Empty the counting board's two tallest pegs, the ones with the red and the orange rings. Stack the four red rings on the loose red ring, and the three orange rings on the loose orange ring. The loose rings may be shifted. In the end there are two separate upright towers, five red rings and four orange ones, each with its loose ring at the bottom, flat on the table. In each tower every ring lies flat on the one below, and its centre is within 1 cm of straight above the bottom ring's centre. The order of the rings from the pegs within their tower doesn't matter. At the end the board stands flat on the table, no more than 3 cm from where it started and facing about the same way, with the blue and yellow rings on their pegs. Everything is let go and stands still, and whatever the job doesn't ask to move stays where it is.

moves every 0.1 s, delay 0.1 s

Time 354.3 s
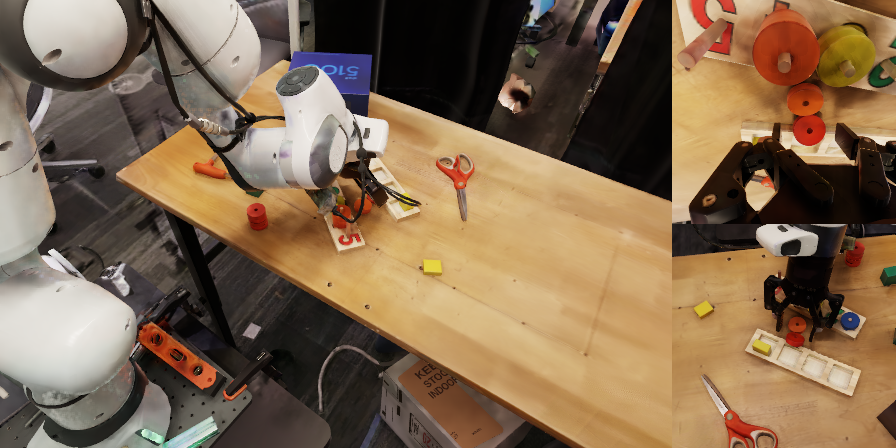C549 R521673418539590521451500587057e440544343

R501505501
R501504501
R501504501
R501502501
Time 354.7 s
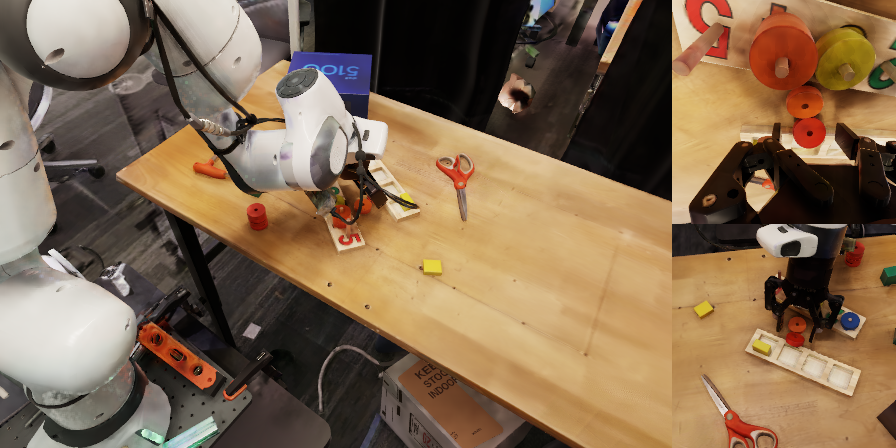C549 R521674418538590521453499588057e440544343

hold
R502499501
R502498501
R501499501
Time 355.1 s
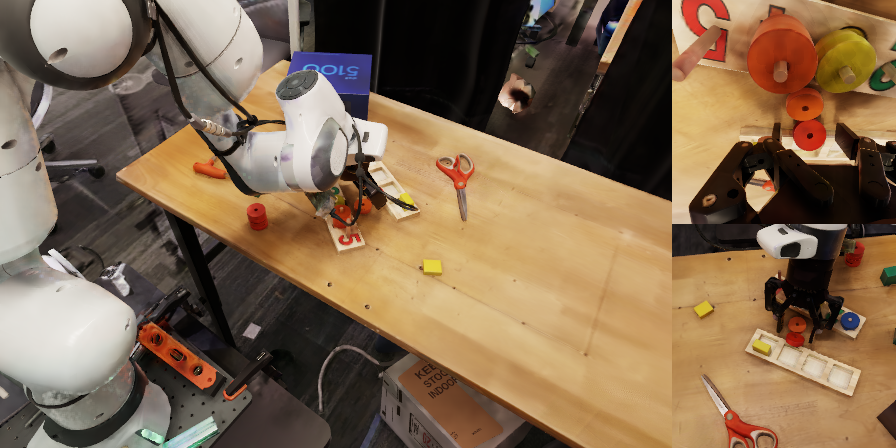C549 R521674418539590521453499588057e440544344

hold
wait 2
R501502500500500500494
R501503501500500500494
R501503501500500500495
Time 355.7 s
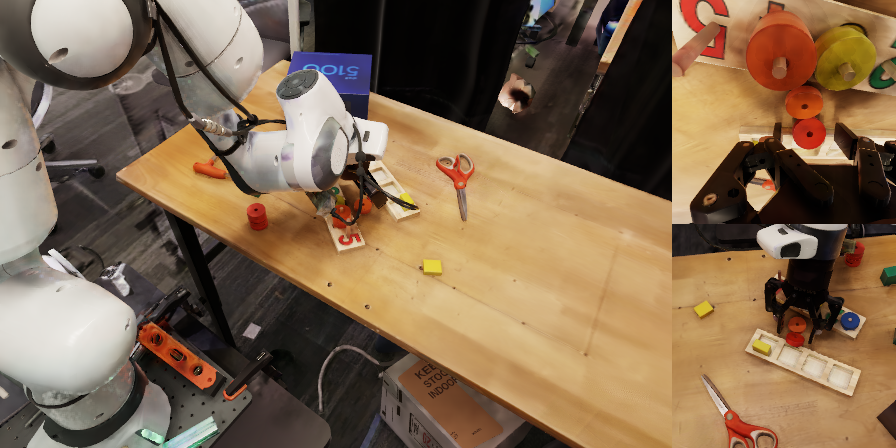C549 R521675418539590521453499588051e440545344

R501502501
hold
hold
hold
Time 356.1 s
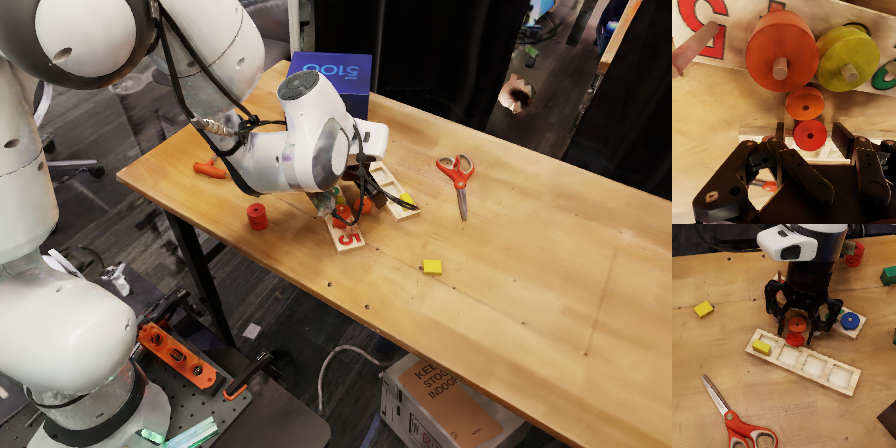C549 R521675418539590521453499588051e441545345

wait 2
R500500500500500500460
R500500500500500500460
R500500500500500500460
R500500500500500500460
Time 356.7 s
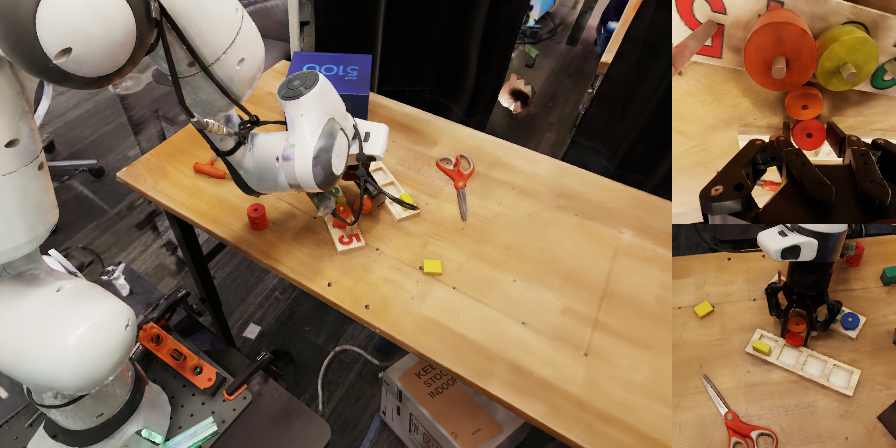C549 R521675418539590522453499588036e441545345

R500500499500500500464
R500500499500500500464
R500500499500500500464
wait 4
R500496500
R499492500
R499484500
R499476500
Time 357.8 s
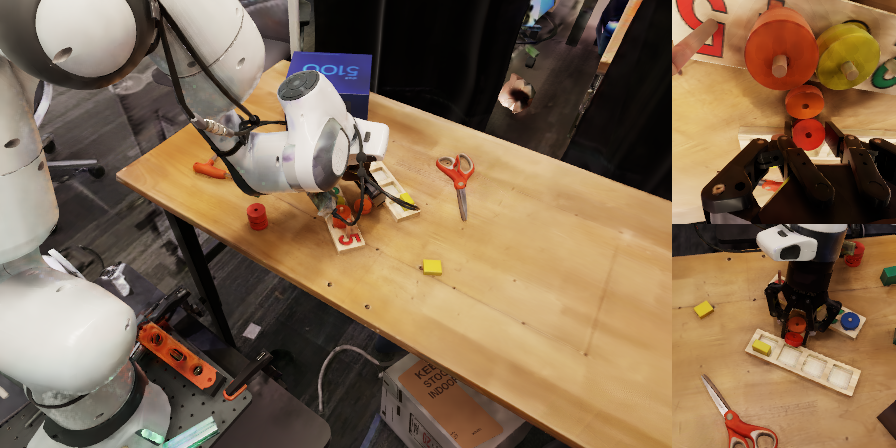C549 R522675419539589522453499588036e440544344

R499459499499499502490
R498446497497498503490
R494437495494494506490
R490434493491491509490
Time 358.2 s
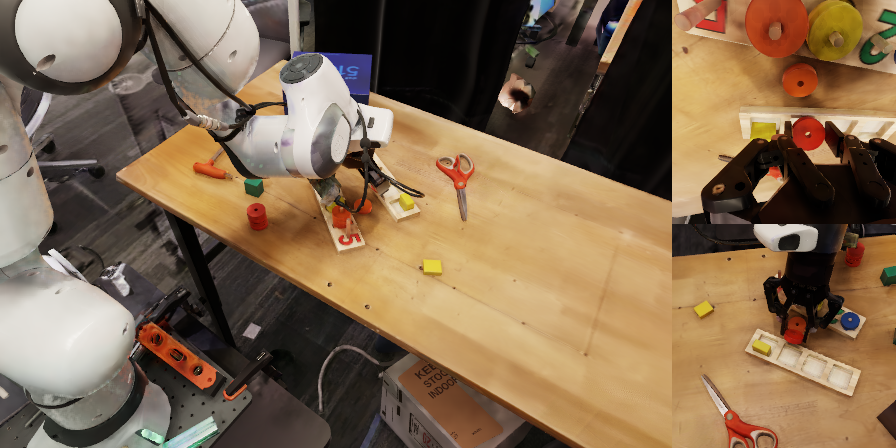C549 R523664420538590521452499588036e438542338

R473447489490489511490
R459462486490487512490
R455478486492489511490
R450489484492489511490
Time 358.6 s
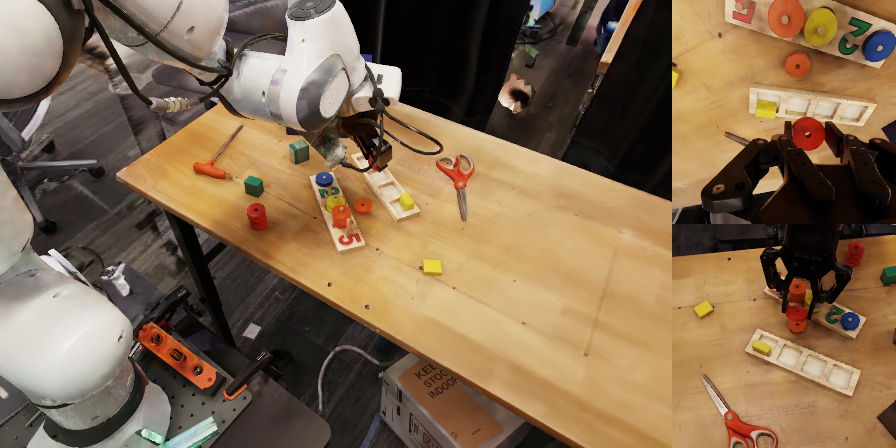C549 R518650418529594516445503583036e433537328

R446496482493490511490
R440498480493490511490
R449498483495491509490
R447497482495491509490
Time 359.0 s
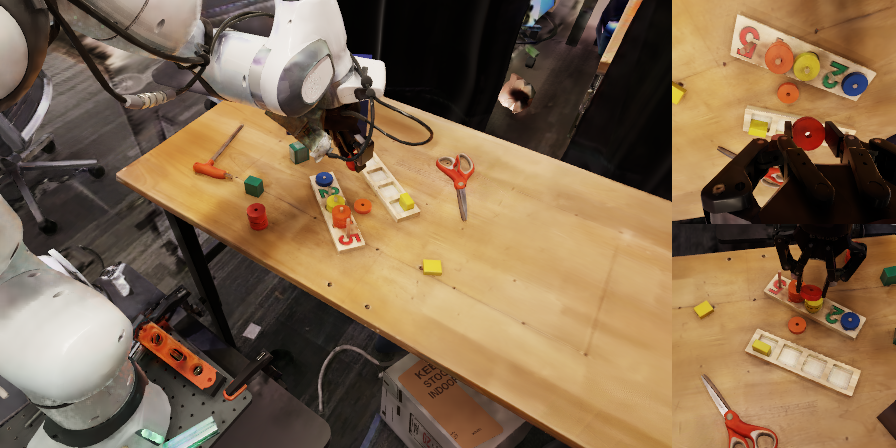C549 R507650414521597511439504579036e429536323

R444496481494491510490
R439496480494490511490
R448496484496492509490
R447495483496491509490
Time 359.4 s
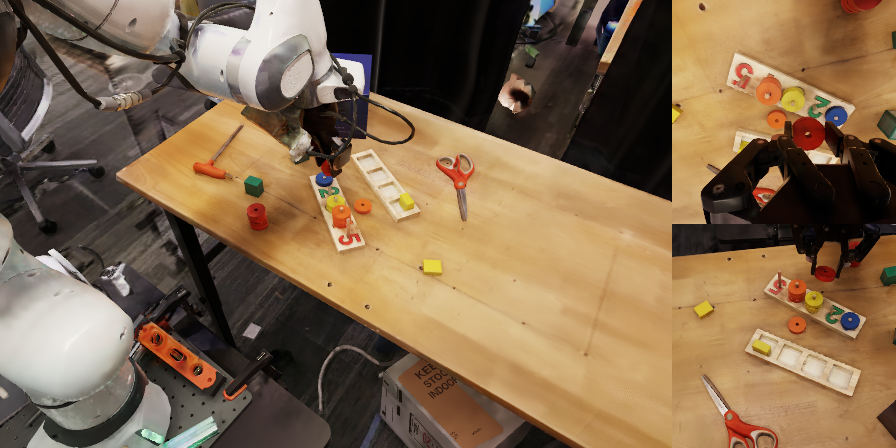C549 R495650411515599507434505575036e426535318

R445496481495491510490
R440497479494490511490
R449496483495492509490
R448499483495491510490
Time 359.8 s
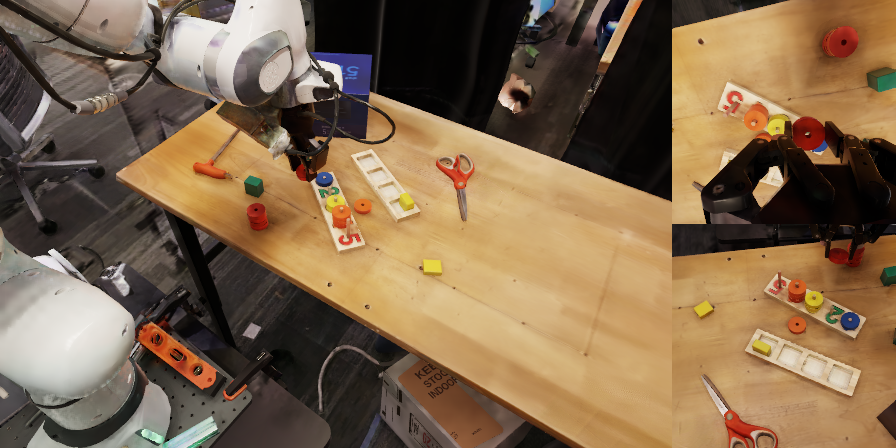C549 R484650407508600502429505570036e423535314

R446502482495491510490
R441506480494490511490
R452504483496492509490
R459511485496492509490
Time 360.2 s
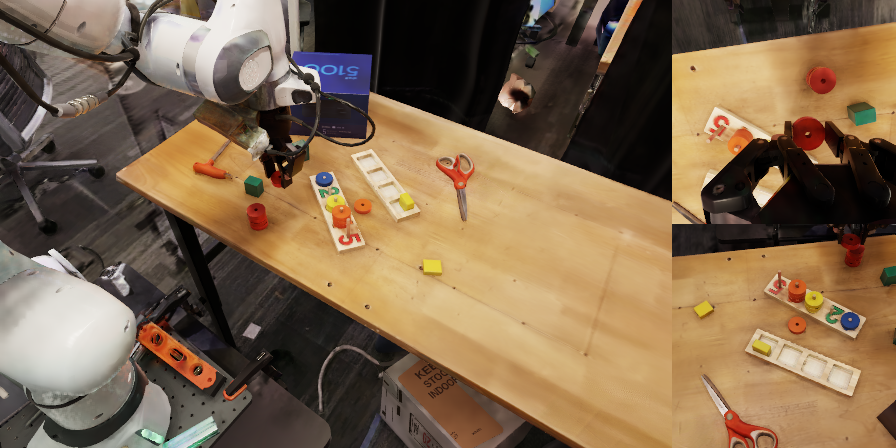C549 R472652404502600496425504566036e421534311

R467516487496492509490
R470519488496492510490
R474518491496493509490
R480517494497495507490
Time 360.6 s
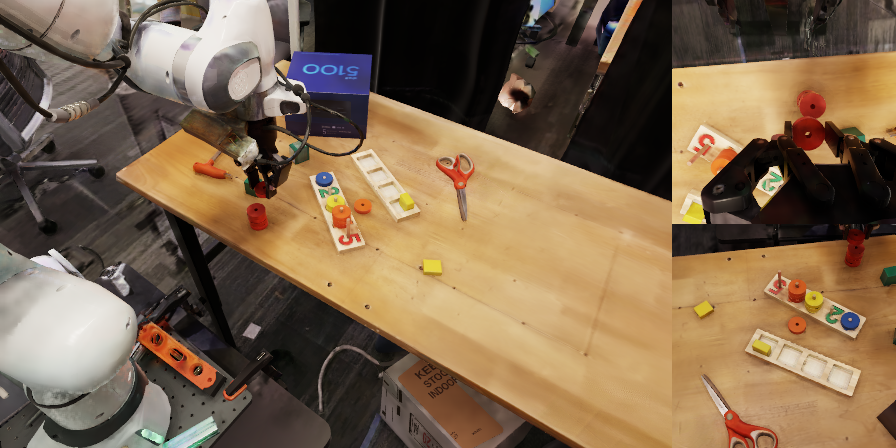C549 R467657401498600493421502562036e421534312

R484516496498496506490
R486514497500497505490
R487513499501497504490
R488512500501497504490
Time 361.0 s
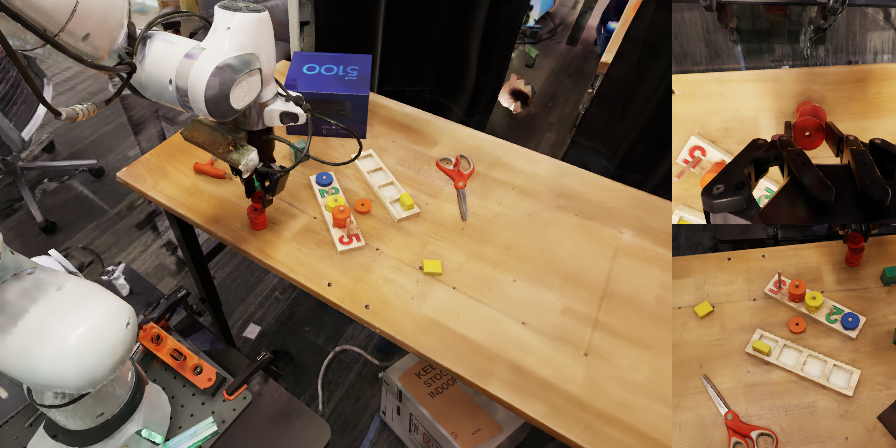C549 R465661401496599491420502561036e422535315

R488512500501498504490
R489512500501498504490
R489510500501498504490
R489507500502498503490
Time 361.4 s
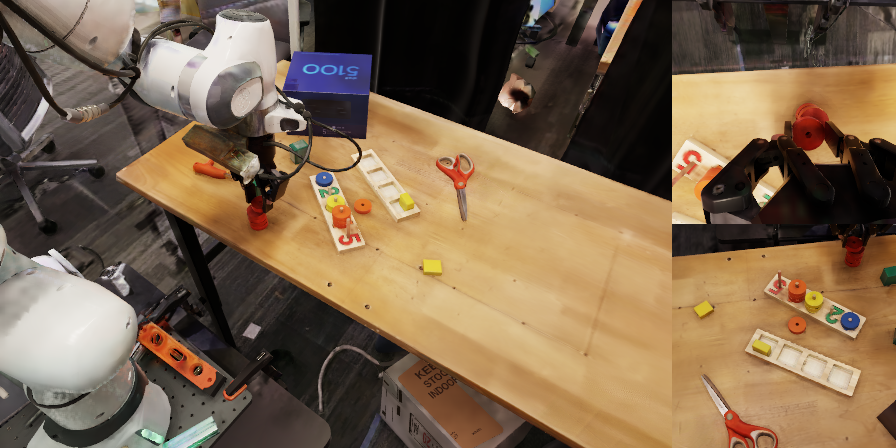C549 R465664400496599490420502561036e423535316

R489504500502498503490
R489502500502498503490
R489501500501498503490
R489501500501498504490
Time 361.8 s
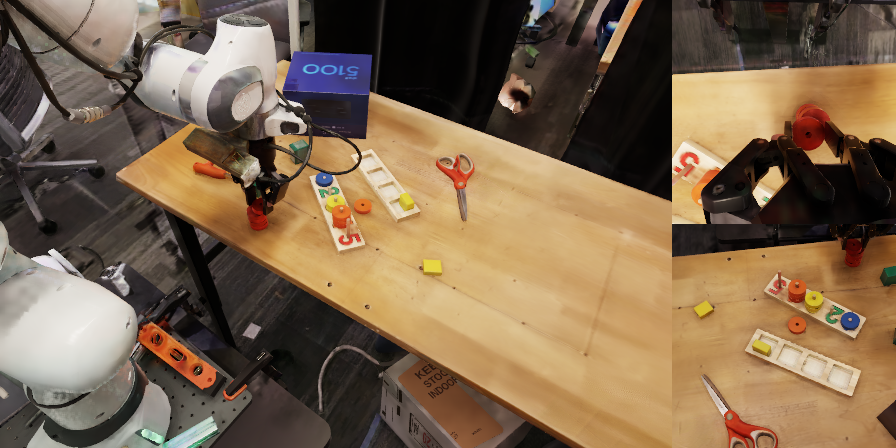C549 R465665401495599491420502560036e423535317

R490501499501498503490
R493500499
R496499499
R498498499
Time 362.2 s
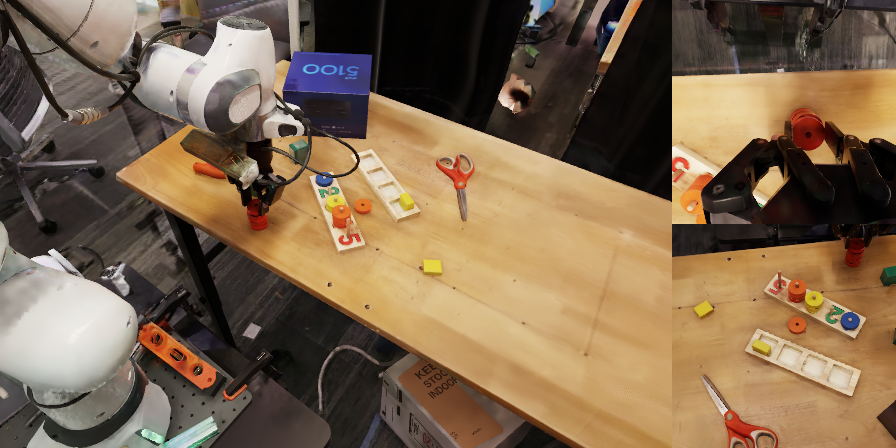C549 R463666401493599491419500559036e423535317

R499498499
R500498499
R500498499
hold
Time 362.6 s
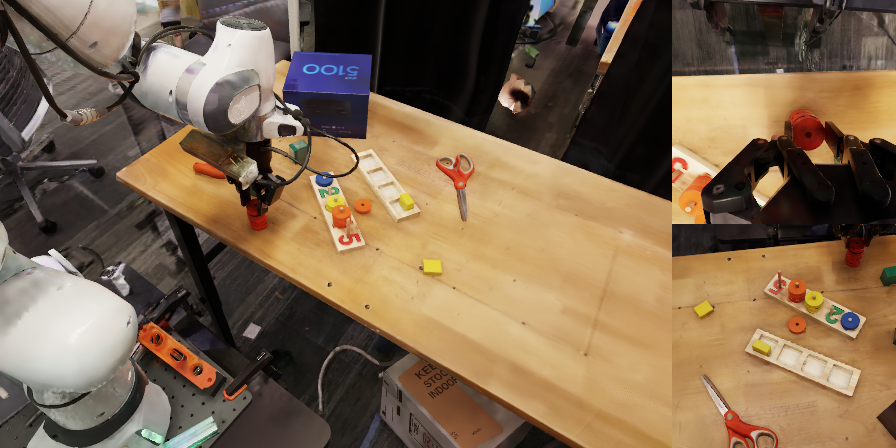C549 R463666401493599492419499559036e423535317

hold
hold
hold
hold
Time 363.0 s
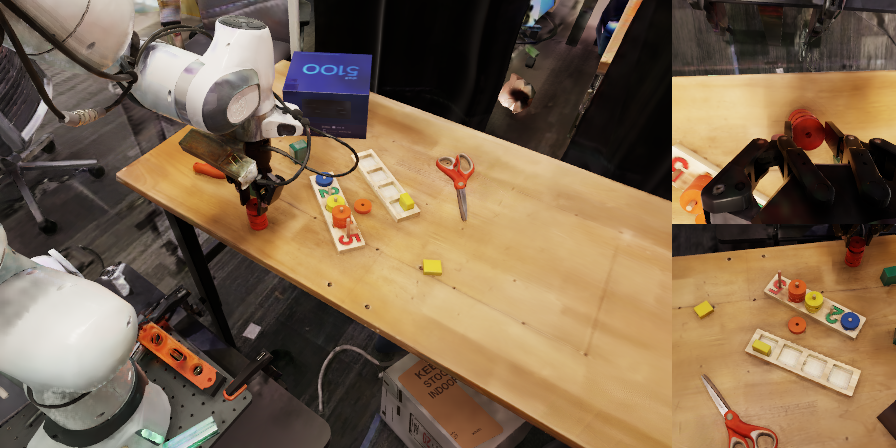C549 R462665401493599492419499559036e423535316

hold
R501500500500500500524
R501500500500500500524
R501500500500500500524
R501500500500500500524
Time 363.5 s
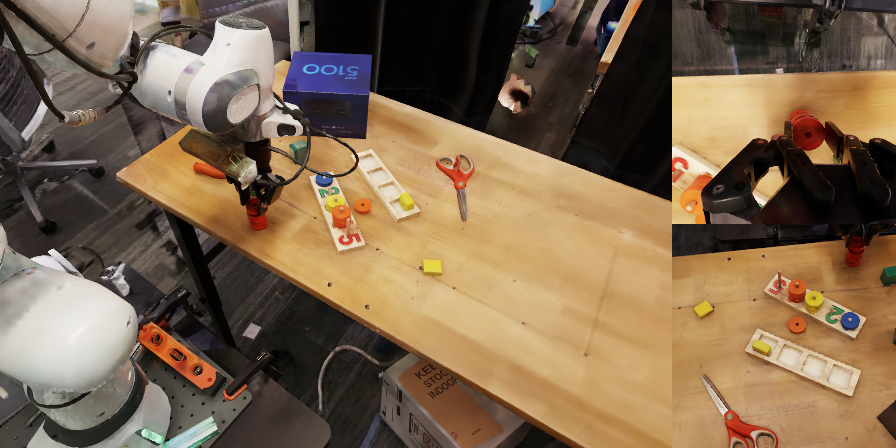C549 R462665401493599492419499559044e423535316

R501500500500500500515
R501500500500500500507
hold
hold
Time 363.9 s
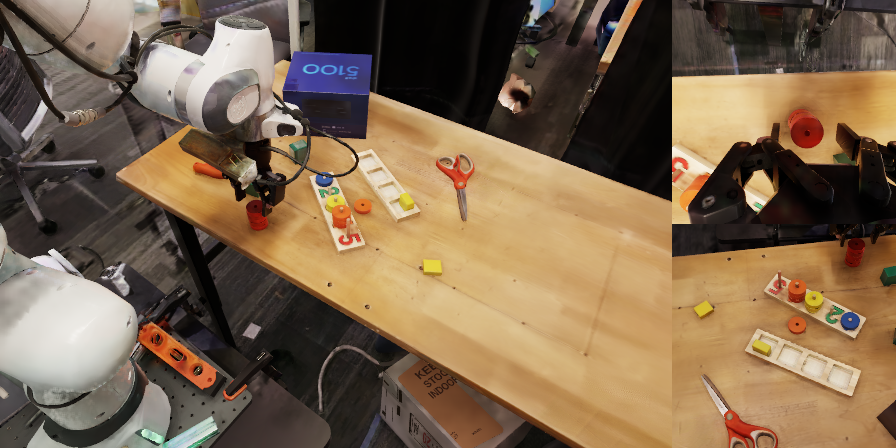C549 R463665400493599492419499559059e423535316

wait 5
R500496500
R500492500
R500485500
R500478500
R508471498
R517465498
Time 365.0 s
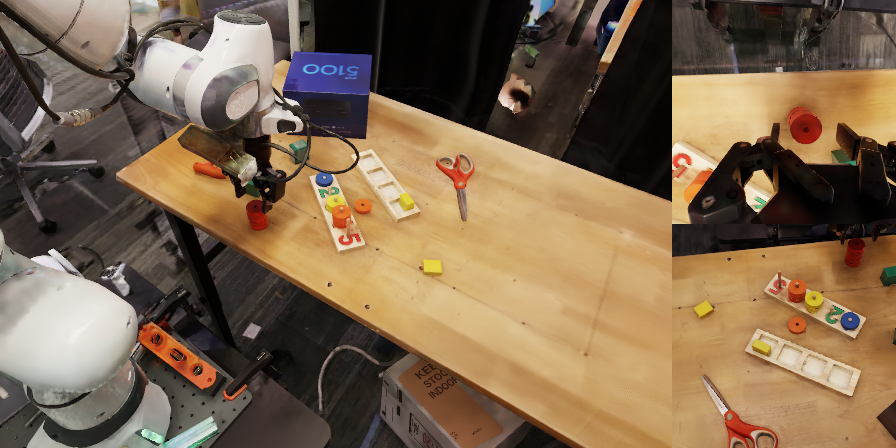C549 R463662401493600493419498559059e422534314

R532471498500495499500
R543478497500491499500
R549487496500488498500
R552494495500487498500
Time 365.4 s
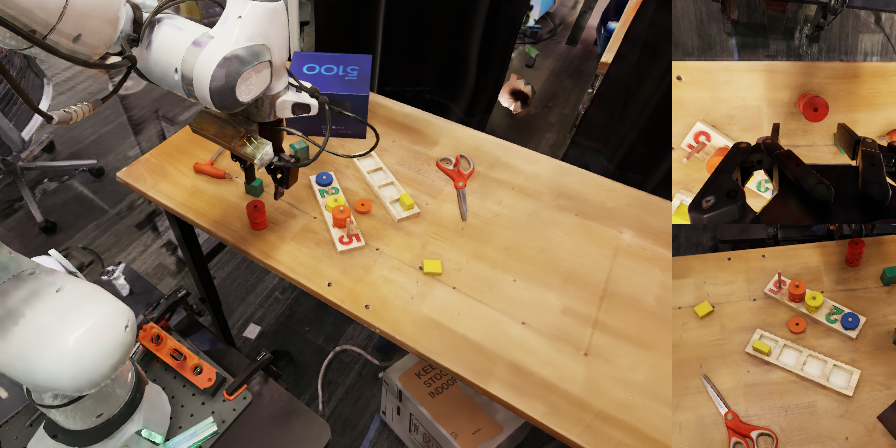C549 R472654401493600497416496554059e422534311

R553499497499486497500
R555502498499486497500
R554506500499486496500
R550508502499487496500
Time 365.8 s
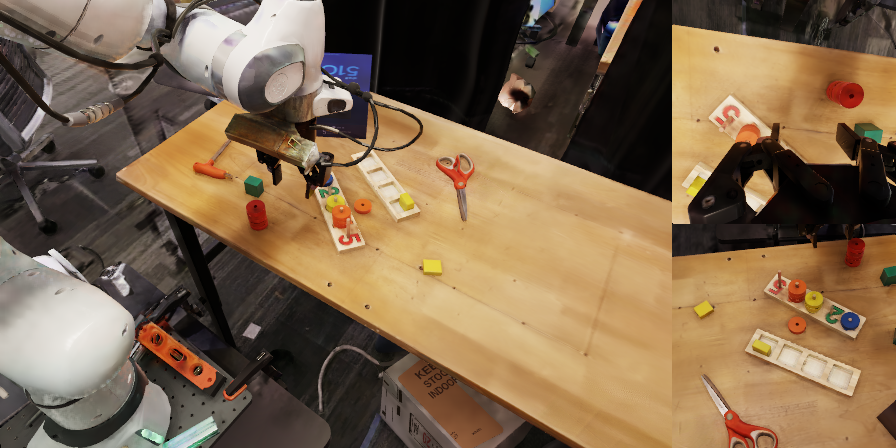C549 R485652398494600499410495543059e424535313

R545509503499489496500
R539509504499491496500
R533508505499492497500
R524506505499495497500
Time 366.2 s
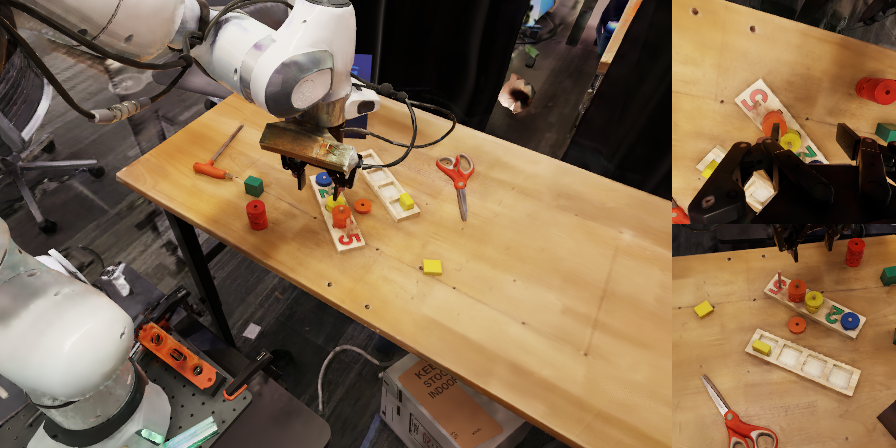C549 R495654398496600500406497534060e427535317

R520508505499494497500
R517509506500494498500
R516510505500493498500
R516510505500494498500
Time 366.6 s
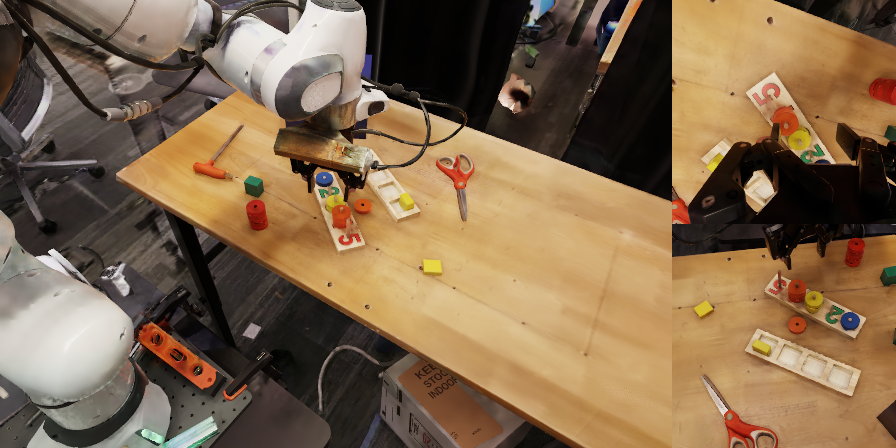C549 R499655398497600500404497528060e429535319

R515511505500494498500
R515511506501494498500
R513509506501495498500
R511507506500497499500
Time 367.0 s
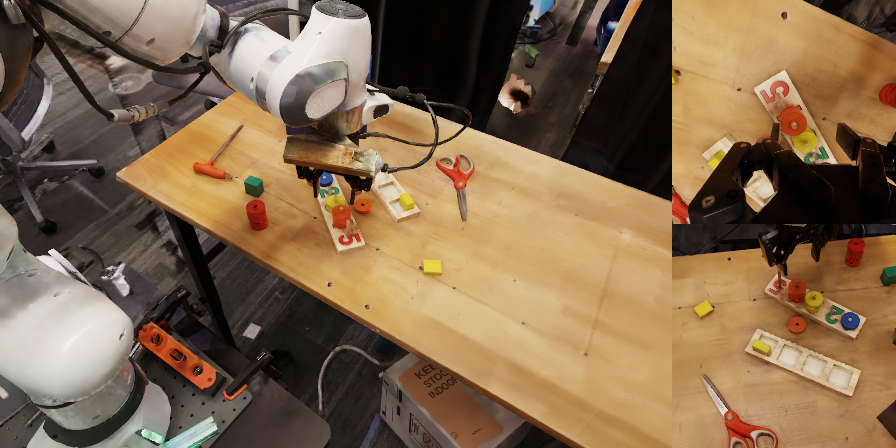C549 R501657398499600501403499523060e430536321

R508505506
R507504506
R506504506
R506504506
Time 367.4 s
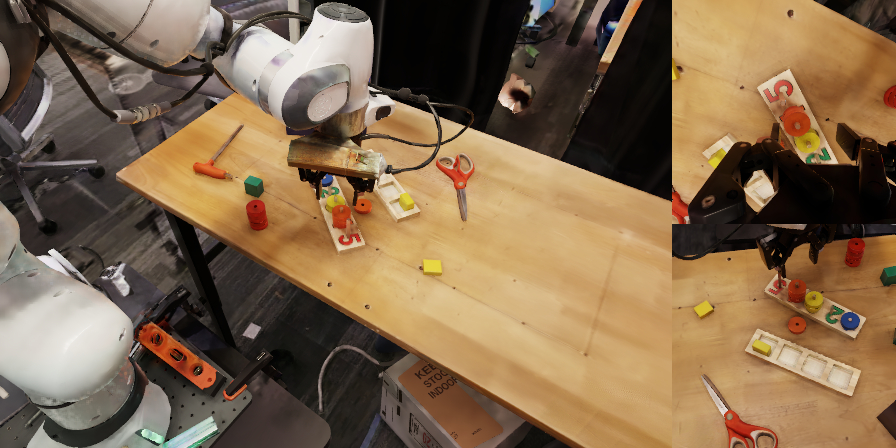C549 R502657398499600501402499521060e430536322

R506504506
R504503504
R502502503
hold
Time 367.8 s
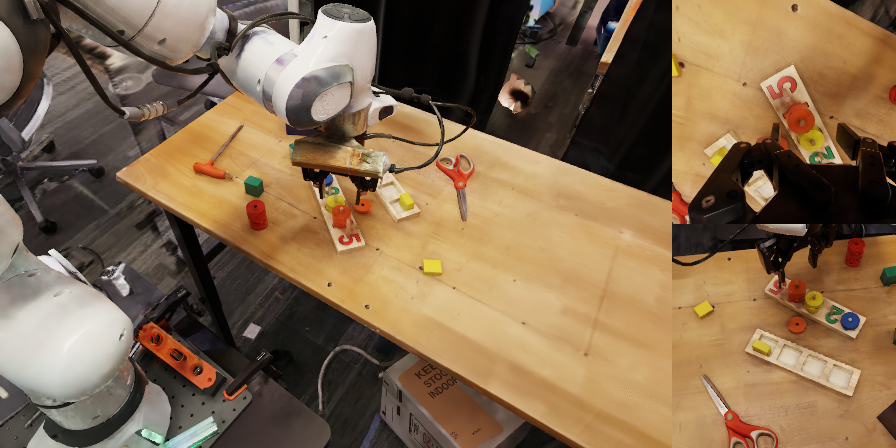C549 R504659399499600500402499521060e431536323

hold
R498498500
R498498500
R498499500
R498499500
R499499499
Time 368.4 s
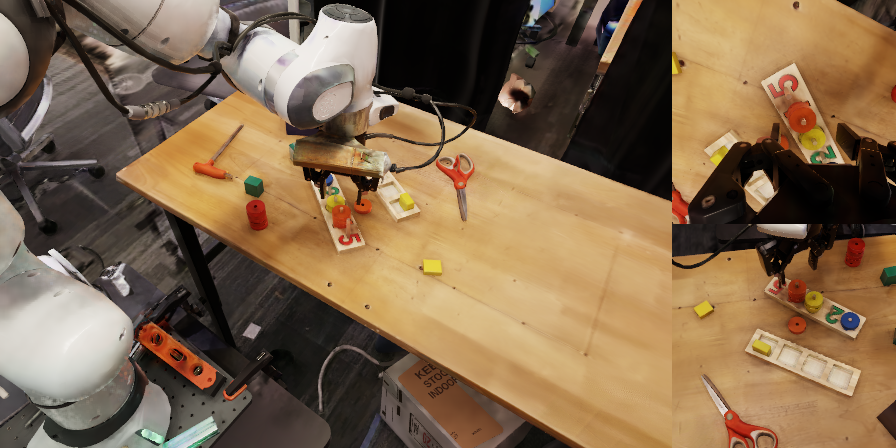C549 R504659399499600500402499521060e432536324

R499499499
R499499499
R499499499
R499499499
R500508499
R501518498
R501527498
R501533498
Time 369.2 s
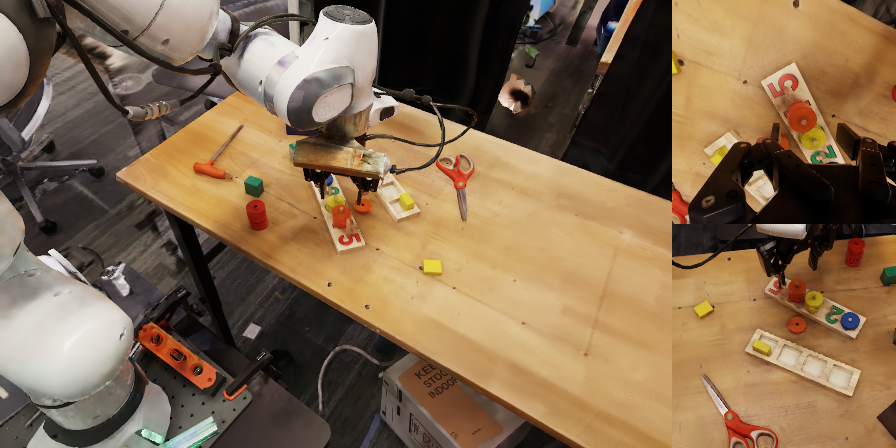C549 R504660399499600501402499522060e432537325

R501533498
R501528499
R501523499
R500519499
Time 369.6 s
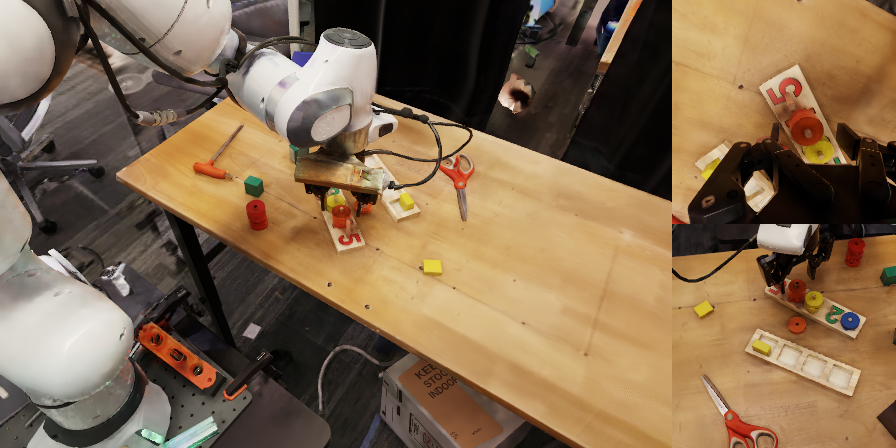C549 R504668399499600501402499522060e434538329

R500517499
R499516499
R499516499
R499516499
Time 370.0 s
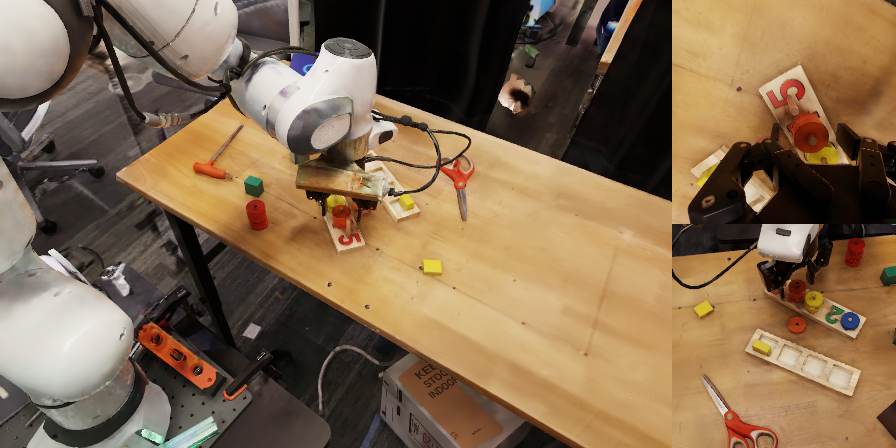C549 R504671399499600501402499522060e435539331

R499513499
R499511499
R499508500
R499507500
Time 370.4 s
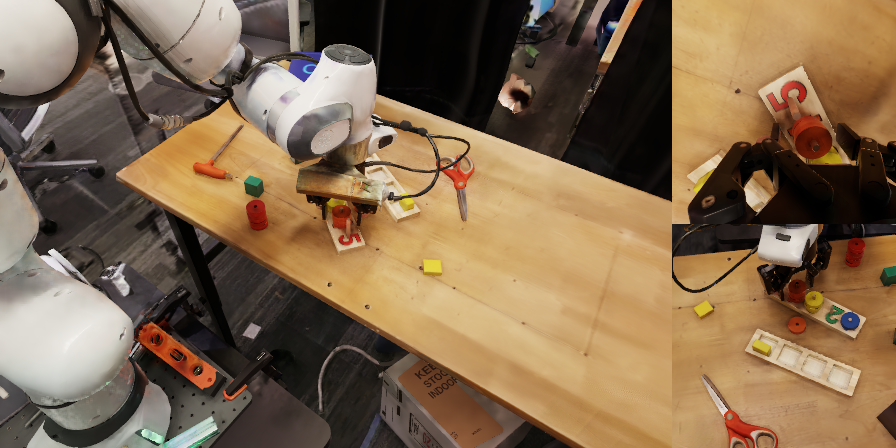C549 R504673399499600501402499522060e436539332

R499506500
R499506500
R499506500
R499505500
R499503499
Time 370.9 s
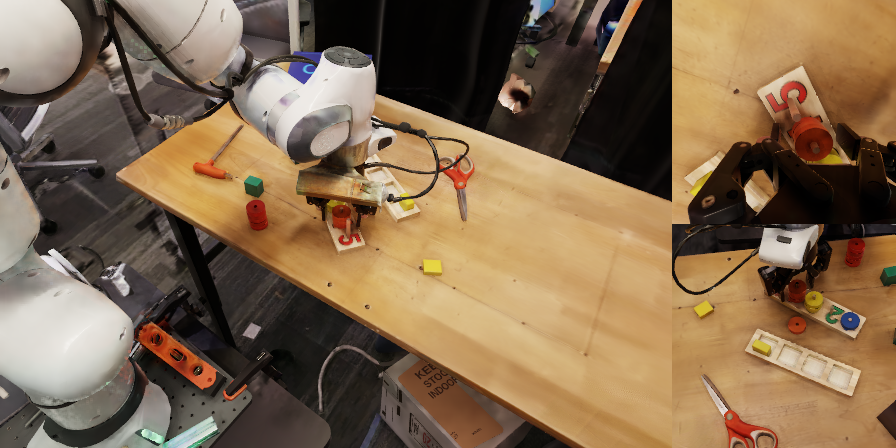C549 R504674399499600500402499521060e436539333

hold
hold
R501498499
R501498499
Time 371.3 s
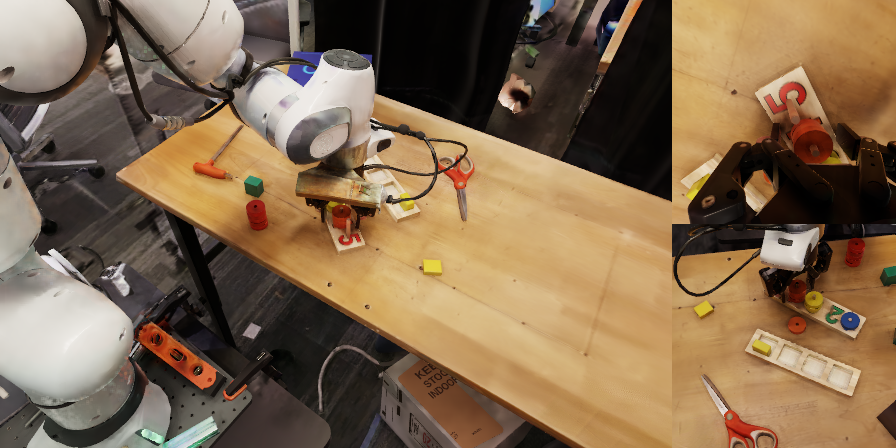C549 R504675399499600500402499521060e436539333

hold
hold
R499498500
R499498501
R500498500
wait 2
R500498500500501500460
